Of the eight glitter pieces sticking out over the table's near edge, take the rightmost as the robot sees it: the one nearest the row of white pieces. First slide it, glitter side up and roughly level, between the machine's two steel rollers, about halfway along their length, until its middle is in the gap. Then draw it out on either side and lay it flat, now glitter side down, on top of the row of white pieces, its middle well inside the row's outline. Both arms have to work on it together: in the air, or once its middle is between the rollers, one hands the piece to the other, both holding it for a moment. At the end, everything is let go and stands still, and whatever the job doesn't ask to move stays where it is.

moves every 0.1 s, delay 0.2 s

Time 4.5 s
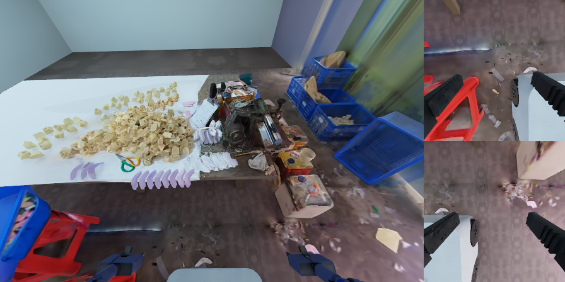C548 R605733265499593536600500502082e611629159 L398734264503593536600498499083e391629159 E500550

B518493498
B518493499
B518494499
B518494498
B518494498
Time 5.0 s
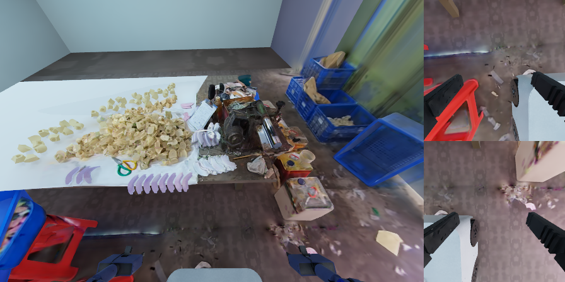C548 R605734267499593536600500502082e611630160 L399734266502593536600498499083e392630160 E500550

B518493499
B518493499
B518493499
B518493499
B518494498
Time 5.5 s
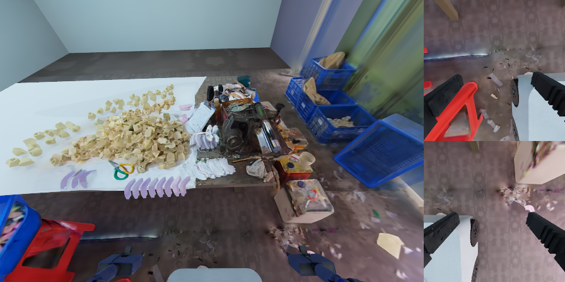C548 R607734266499593536600500502082e612630160 L400735266503593536600498499083e393630160 E500550

B518494498
B519494498
B519493499
B519493499
B518493499
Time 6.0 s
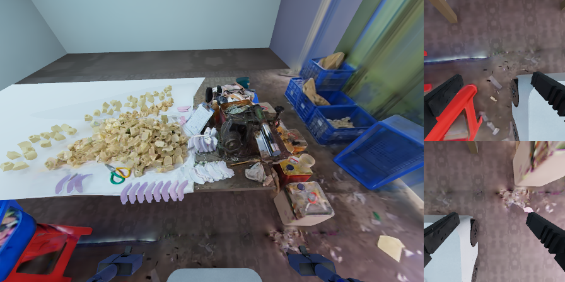C549 R607735265499593536600500501082e612631159 L400735265503593536600498498083e393631160 E500550

B518493499
B518493498
B518493498
B518494498
B518494499
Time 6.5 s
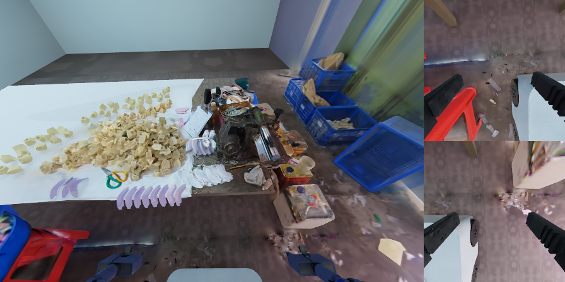C549 R603734265499593536600500502082e609630159 L396735263502593536600498499083e389630158 E500550

B518494499
B518493499
B518493498
B518493498
B518493498
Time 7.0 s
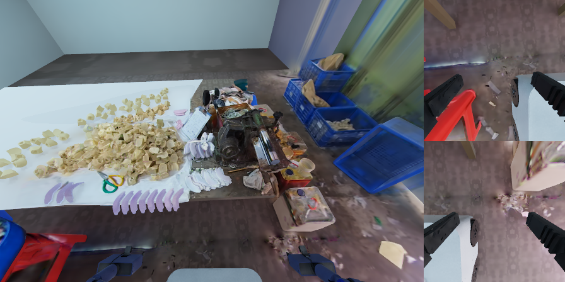C549 R606742266499593536600500501082e611638159 L399742266503593536600498498083e392638161 E500550

B518494499
B518494499
B518494499
B518493498
B518493499
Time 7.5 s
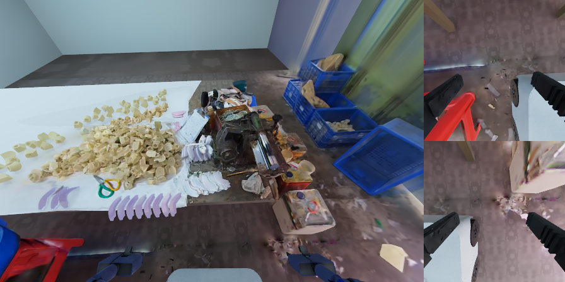C548 R604736264499593536600500502082e610632158 L398737263503593536600498499083e391632158 E500550

B518493499
B519493498
B519493498
B514495499
B509497500
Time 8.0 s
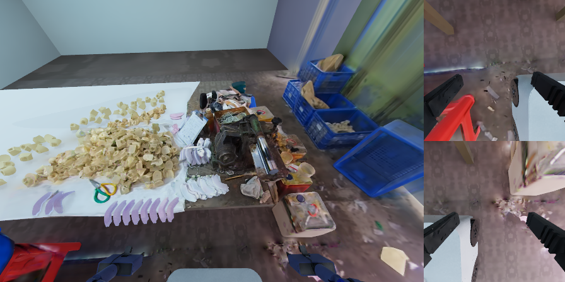C548 R606734268499593536600500502082e611630161 L399734267503593536600498499083e392630161 E500550

hold
hold
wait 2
L503500501501500499500e501500500
L511499503502499497500e502500499
L522498506504498494500e504499498
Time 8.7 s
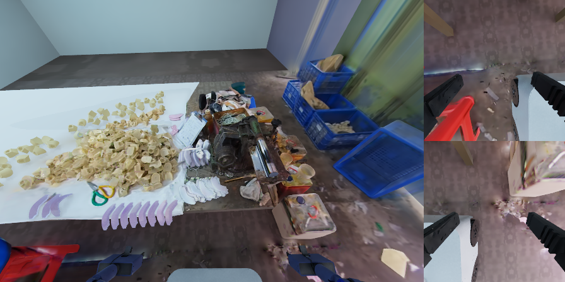C547 R602735269499593536600500502082e608631163 L395735269503593536600498499083e388631163 E500550

L533497510507497490500e506499497
L542494512509496487500e509498496
L549490513510495484500e511498495
L554485515511494482500e512498494
L555479516512492480500e513497494
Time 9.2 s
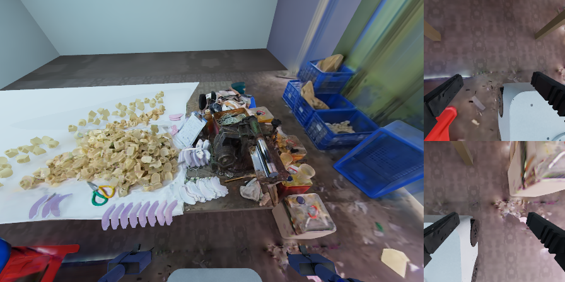C547 R602735269499593536600500502082e608631163 L408733273513588546599484502083e390630162 E500550

L555473516513490478500e515496493
L553468515513488477500e516496492
L548464514513487477500e516495493
L541460514513486476500e517495493
L533457512513485476500e517495493
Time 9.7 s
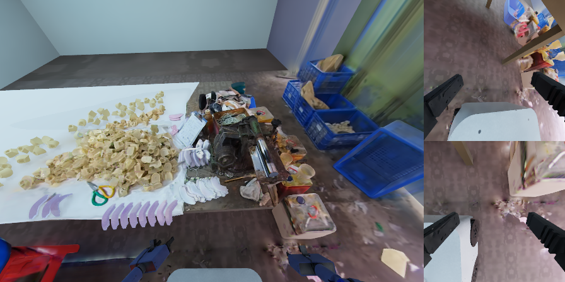C547 R602735269499593536600500502082e608631163 L439719283534561571581443510083e399628158 E500550

L525455510512483476500e517494493
L517457506512483477500e517494493
L508459503511482478500e517494493
L501462500510482480500e516493494
L496466497509482481500e515494494
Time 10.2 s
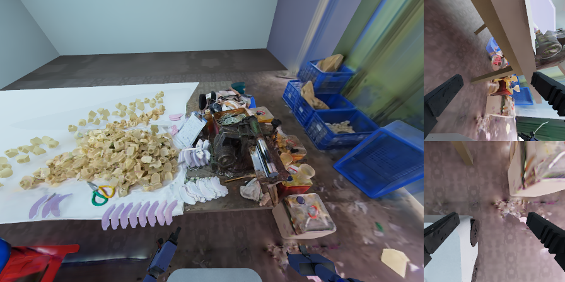C547 R602735269499593536600500502082e608631163 L453696289529527592546412511083e407625155 E500550

L492471494508483482500e514494495
L490475492507484484500e513494495
L489479491506486487500e512494496
L489484491505488489500e510495497
L490488492504490492500e508496498
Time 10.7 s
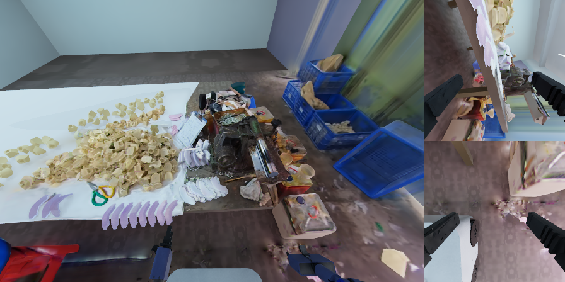C547 R602735269499593536600500502082e608631163 L449679286503505600512401505083e414622152 E500550

L492492493503493495500e505497498
L496496495501496497500e503498499
L499499498e501499500
hold
hold
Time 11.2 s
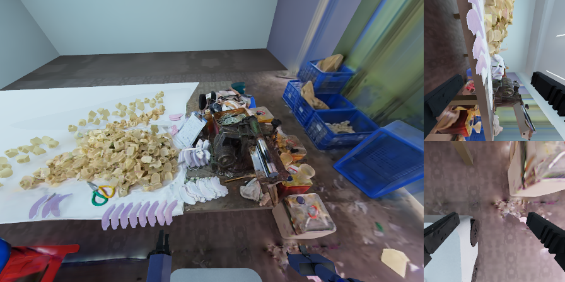C547 R602735269499593536600500502082e608631163 L446675283490500600501400500083e418621151 E500550

hold
hold
L500505504501500500463
L501509508501500500463
L501510510500501500475
L501510510500501499491
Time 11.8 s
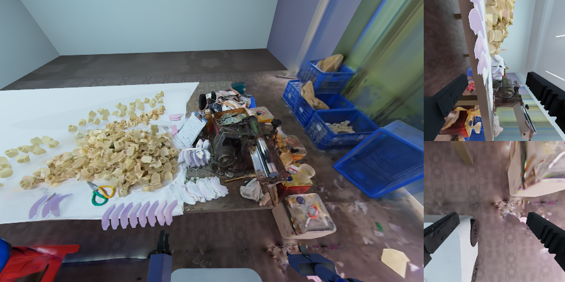C547 R602735269499593536600500502082e608631163 L446676284490500600501400500062e418622152 E500550

L501507507
L500506508500500500485
L499508510500500500486
L499509511500500500493
L499505507
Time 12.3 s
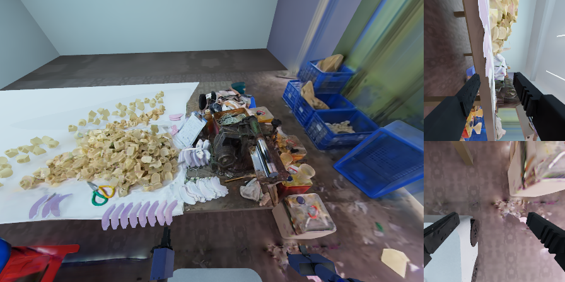C547 R602735269499593536600500502082e608631163 L446681288491500600500400500037e418625157 E500550

L499502508500500500491
L499503511500500500491
L499502508501500500495
L500500506501500500494
L500500506500500500495
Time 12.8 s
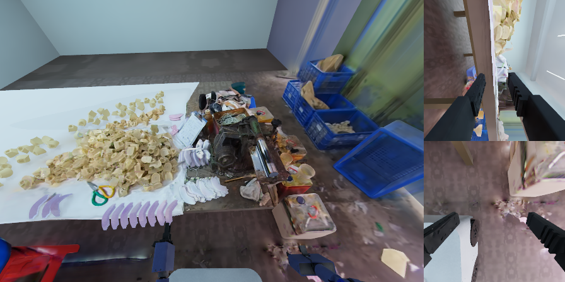C547 R602735269499593536600500502082e608631163 L446683293491500600500400500026e418628162 E500550

L500500504500500500476
L500500502500500500478
L500500501500500500490
hold
hold
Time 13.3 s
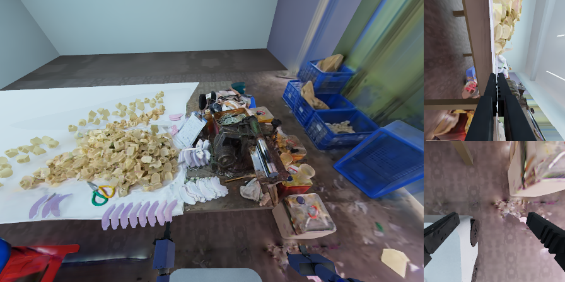C547 R602735269499593536600500502082e608631163 L446683295491499600500400499001e418628163 E500550

hold
L500497500
L500492500
L499489499
L500487499
L500486500
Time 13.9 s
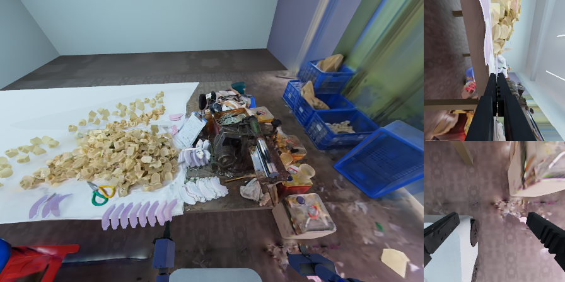C547 R602735269499593536600500502082e608631163 L445681295491499600500400499001e418628162 E500550

L500486500
L500486499
L500491499
L500497499
hold
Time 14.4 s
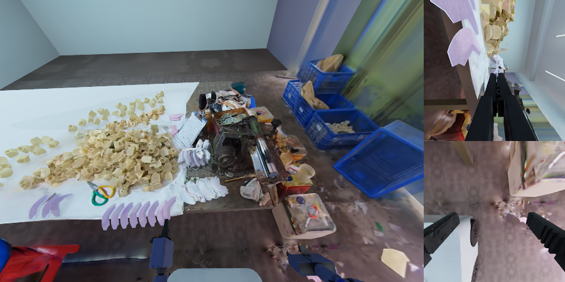C547 R602735269499593536600500502082e608631163 L445674295491499600500400499001e419625158 E500550

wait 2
L504496505501501499500e499502503
L515486517504505496500e495508512
L531471531509510492500e489516525
L545457541513515490500e483523540
L557445546516520489500e478526553
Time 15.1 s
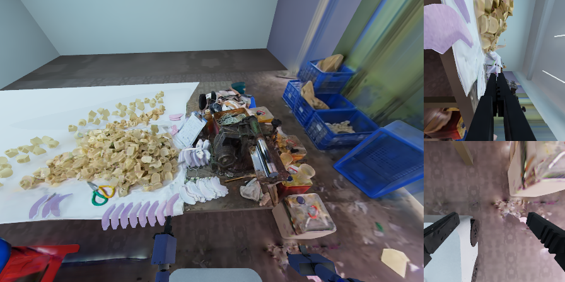C547 R602735269499593536600500502082e608631163 L451669299496496600495400495001e417627162 E500550

L565439544517524489500e474526565
L570436538516528490500e471522575
L571439529515531493500e469515582
L568447519513532497500e468507587
L562459511510532501500e467497590
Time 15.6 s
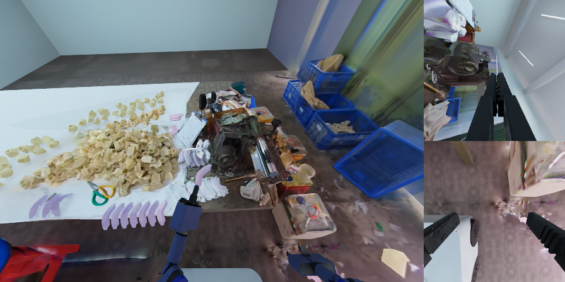C547 R602735269499593536600500502082e608631163 L484640321534466588467408477001e405638193 E500550

L552473508508531505500e467487589
L539487508505528509500e469478585
L526499511503523513500e470471577
L513508516501519514500e472466569
L502512520499514514500e475464559
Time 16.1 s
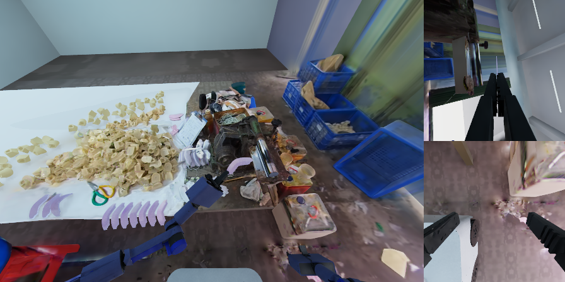C547 R602735269499593536600500502082e608631163 L512625326577461551462409487001e388634236 E500550

L494513523499510514500e478465548
L490512523499507512500e483470537
L489509519499504509500e488476526
L493505511499502505500e493486514
L497502505e498495505
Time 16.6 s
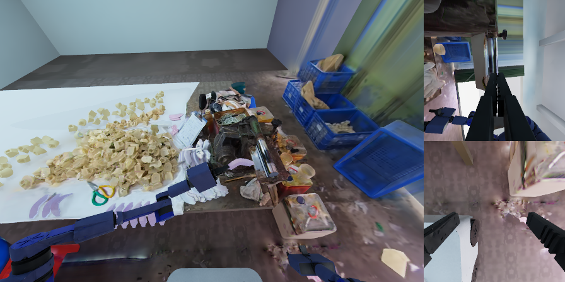C547 R602735269499593536600500502082e608631163 L512631335592482533482402497001e377618262 E500550

hold
hold
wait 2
L506502500
L511504499501499501500
L514504498
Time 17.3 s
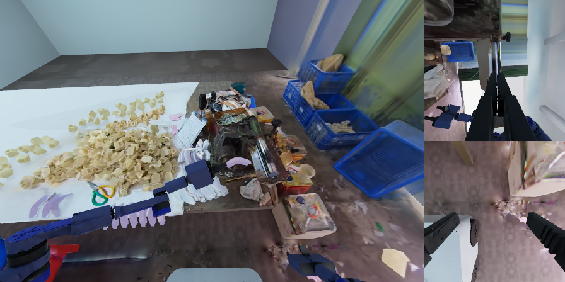C547 R602735269499593536600500502082e608631163 L511632338593485533485401498001e376615265 E500550

L514505498
L510503499
L510501500
L513500501
L515500500
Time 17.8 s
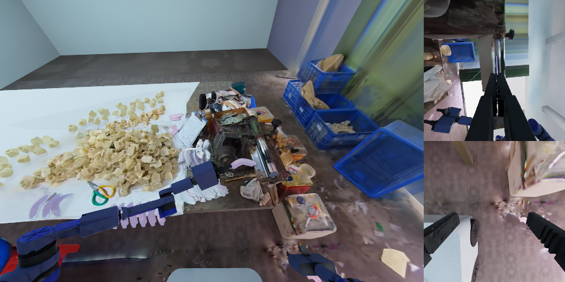C547 R602735269499593536600500502082e608631163 L517634338593486533486401496001e381616265 E500550

L515500500
L509500500
L509499501
L513498501
L515498500
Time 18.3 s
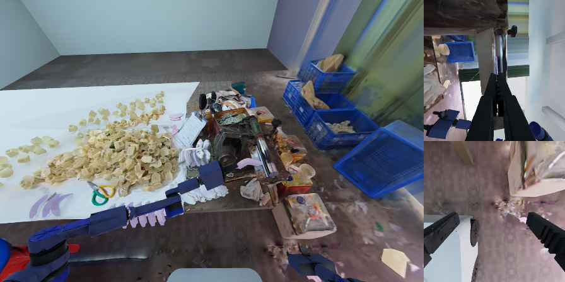C547 R602735269499593536600500502082e608631163 L523634338593485533486401497001e387617266 E500550

L511499500
L511499501501500501500
L512498501
L513497500
L512498500
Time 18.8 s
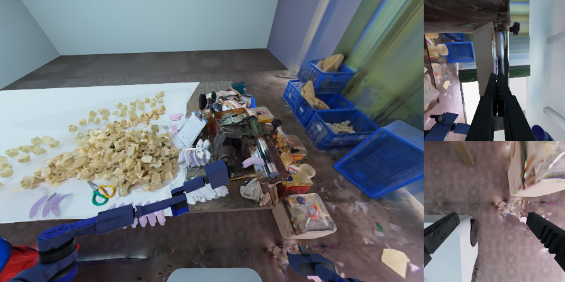C547 R602735269499593536600500502082e608631163 L529633338593486533486401496001e392617267 E500550

L509499500
L507498500500500502500
L508498500
L508498501499500502500
L507498501499500502500
